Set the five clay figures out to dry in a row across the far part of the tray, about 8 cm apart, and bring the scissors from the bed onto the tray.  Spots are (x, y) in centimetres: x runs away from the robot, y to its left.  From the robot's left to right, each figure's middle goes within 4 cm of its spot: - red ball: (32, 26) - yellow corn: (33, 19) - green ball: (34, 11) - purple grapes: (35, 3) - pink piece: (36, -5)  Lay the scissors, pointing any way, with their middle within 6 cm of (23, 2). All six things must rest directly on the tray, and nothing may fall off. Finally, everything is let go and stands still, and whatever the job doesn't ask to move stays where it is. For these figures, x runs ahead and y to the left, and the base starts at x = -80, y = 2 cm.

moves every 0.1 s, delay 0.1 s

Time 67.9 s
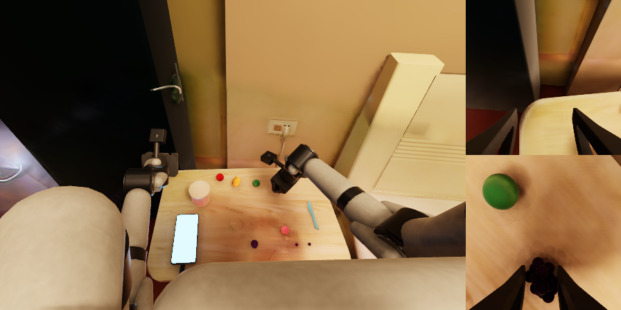C547 R540674371477596518569503572028e572592288 L448644381504558582600500496049e457608258

R504502511503502499500
R503504510
R502503508502501499500
R502499508
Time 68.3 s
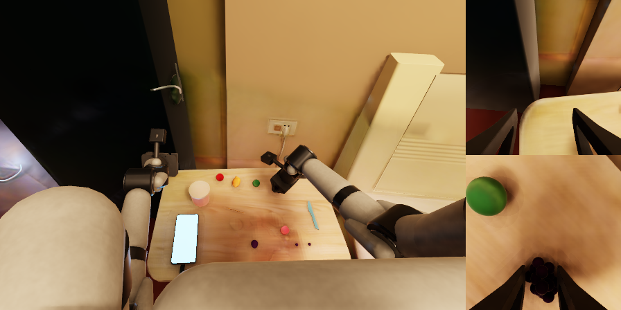C547 R540676374477595520570502571028e570592290 L448644381504558582600500496049e457608258

R503500504
R503499503
R503499504
R502499503
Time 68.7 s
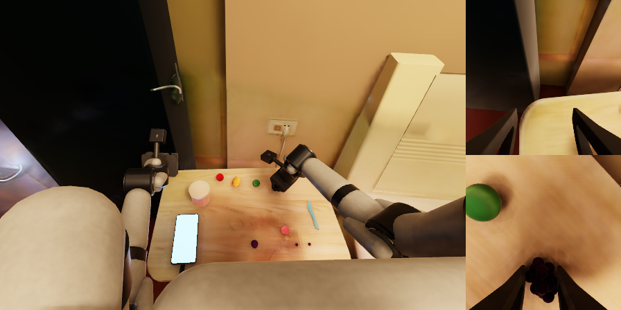C547 R541676375478595521571501571028e570591290 L448644381504558582600500496049e457608258

R501499502
hold
hold
R501500501500500500518
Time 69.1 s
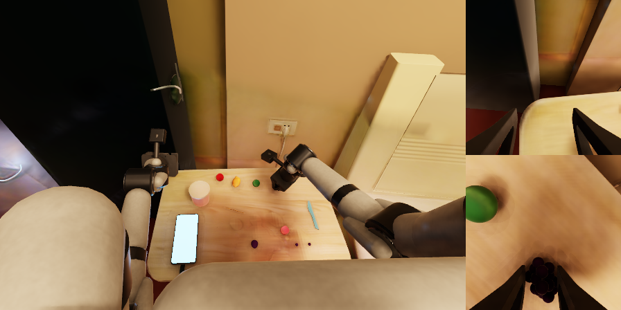C547 R541675375478595521571500571028e570591290 L448644381504558582600500496049e457608258

R501500501500500500518
R500500500500501500513
hold
hold
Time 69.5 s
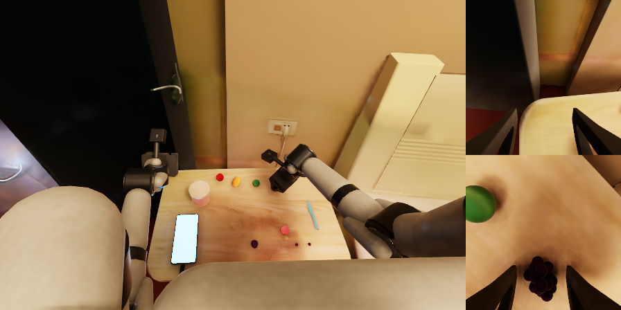C547 R541675376479595522571500570045e570591290 L448644381504558582600500496049e457608258

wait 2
R502489497
R505478494
R505473482
R508475470498502500500
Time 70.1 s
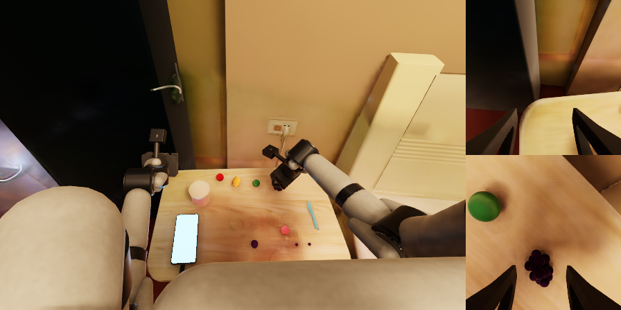C547 R543666375480595525572497569045e575592286 L448644381504558582600500496049e457608258

R504488458497502500500
R502497455497502500500
R500502457497502500500
R499502459498502500500
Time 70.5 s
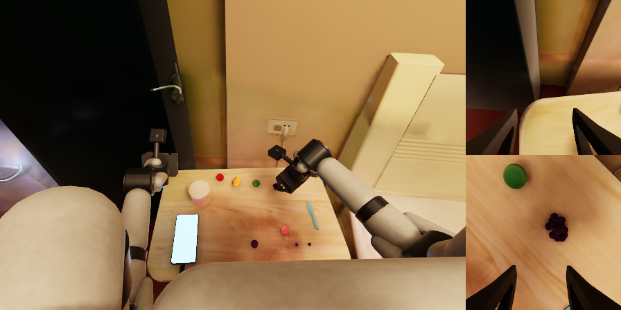C547 R544660361480595523575499566045e583596277 L448644381504558582600500496049e457608258

R498501459498502500500
R499503459498502500500
R499505459498502500505
R500504462498503500505
